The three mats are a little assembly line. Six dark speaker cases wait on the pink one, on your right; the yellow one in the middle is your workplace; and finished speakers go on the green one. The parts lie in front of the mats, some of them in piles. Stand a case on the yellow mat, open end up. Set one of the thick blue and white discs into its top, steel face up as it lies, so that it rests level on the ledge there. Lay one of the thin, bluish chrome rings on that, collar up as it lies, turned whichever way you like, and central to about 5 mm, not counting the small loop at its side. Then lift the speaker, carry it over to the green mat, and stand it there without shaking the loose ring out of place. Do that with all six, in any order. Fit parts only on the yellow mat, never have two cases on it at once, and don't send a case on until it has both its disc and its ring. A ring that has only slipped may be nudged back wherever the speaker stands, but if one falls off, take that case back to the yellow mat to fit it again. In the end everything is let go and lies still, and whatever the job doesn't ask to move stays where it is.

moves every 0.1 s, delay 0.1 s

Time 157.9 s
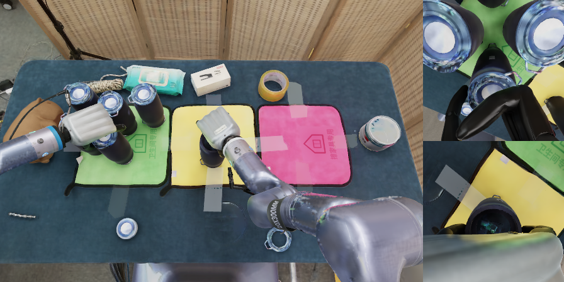C570 R503671317489599493442499582077e546570254 L429670320508599489582499557078e395581243

R502496499 L500496498
R502489498 L500488499
R501480498499499500500 L499478499
R502476496498498501500 L499473498499501501500
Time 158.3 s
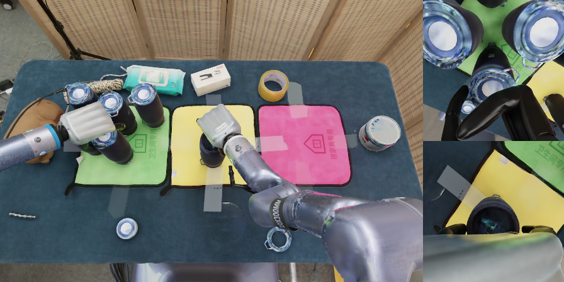C570 R503667317489599492442500581077e549566253 L429665320509599489583499556078e395578242

R510478487498497502500 L501481487498501500500
R519483478497495502500 L503489476498502499500
R516494484497497500500 L502497481
R516498484498497500500 L501504481498501500500
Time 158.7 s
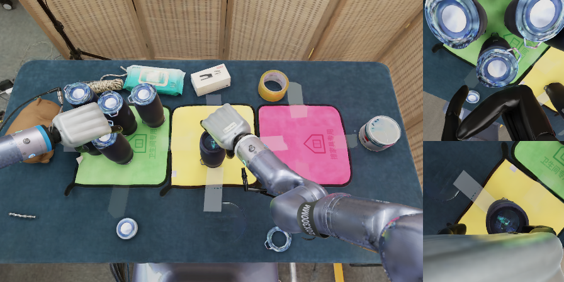C570 R507659312487599489438500579077e557560250 L430660314509599486584500555078e394571239

R518501475497495502500 L504511472498502499500
R522502476497496502500 L504513469497502498500
R521507478497496501500 L503516472497501498500
R520513476497495501500 L503520473497502498500
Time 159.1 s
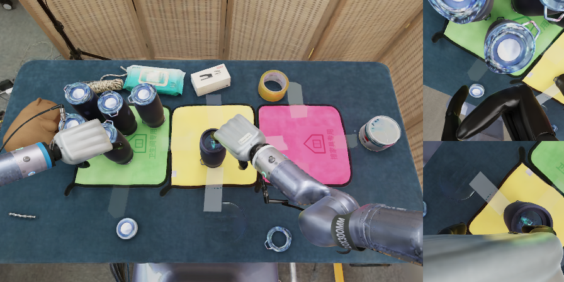C570 R514659303485598485433501575077e567559247 L431664304510598483585500552078e391570236

R522517474496495501500 L504524470496502498500
R514511483497497501500 L503516481497501499500
R514513484498496501500 L504516481497501499496
R516517479497495502500 L503521477498502499500
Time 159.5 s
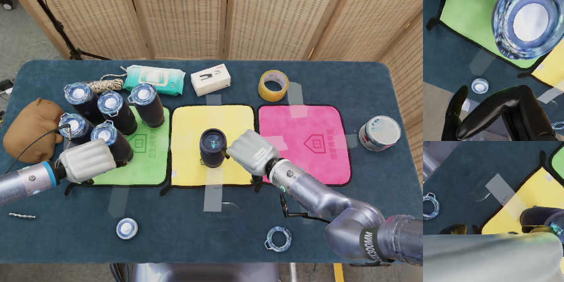C570 R520664295484597481429502570077e577562245 L433671295511597480586500550078e388574233

R522523476496495501500 L505527470496502498500
R513515485498497500500 L503517481497501498500
R512515484498496501500 L504517481497502498500
R515519480497495502500 L504522477498503498500
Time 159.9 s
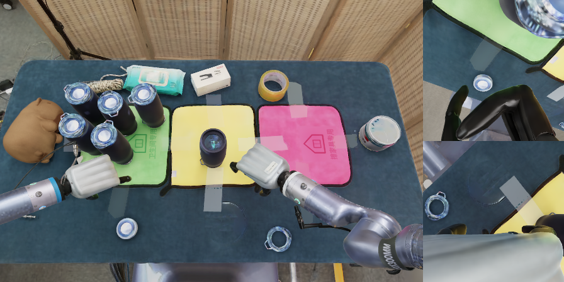C570 R526670288482596477424502565077e586568242 L434679286513596476588500548078e386579232

R522525476497495501500 L504528471497503498500
R513516484498497500500 L502518481497501499500
R512516484497496500505 L503517482497501499500
R514520481497495502505 L504522478497502499500
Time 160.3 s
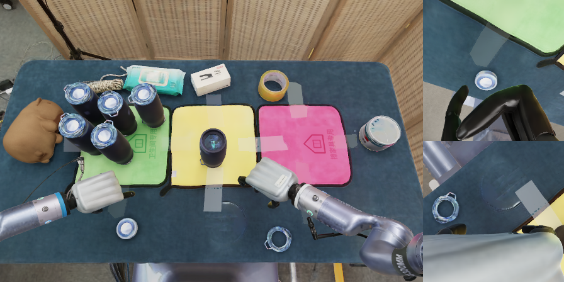C570 R532677281481594472420502561078e591573241 L435687278514595473589500545078e385586231

R521527475497494501500 L504528471496502498500
R512517483498496501500 L503517481
R511516484498496501500 L502514485498501499500
R514520481497495502500 L503515484499502499500
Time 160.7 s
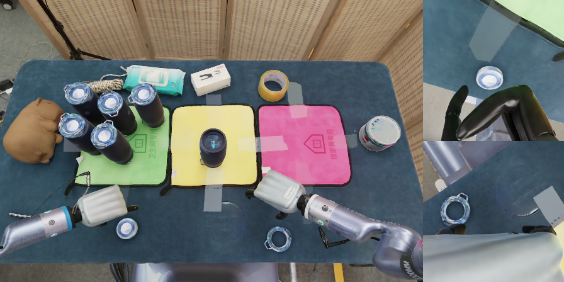C570 R537683275482593469417502556079e593579240 L436694270515594469590500544078e384591229

R520526475496495501500 L503519479498502499500
R519525475496495501500 L503515483
R518524475496494502500 L502511489498501499500
R516522478497495501500 L501508492e503506503
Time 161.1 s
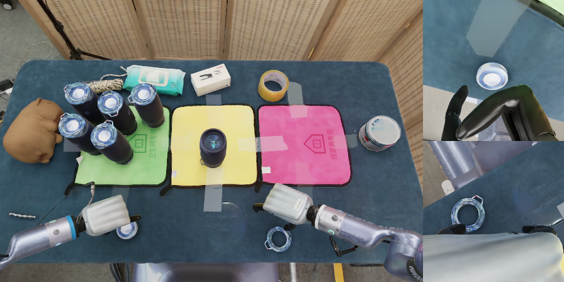C570 R545693265481591463413502548079e595587239 L437701264516593467591500542078e384596228

R510515484498497501500 L500505494
R507512487498497501500 L501502497
R508512488498497501500 L501501499
R508512488498498501500
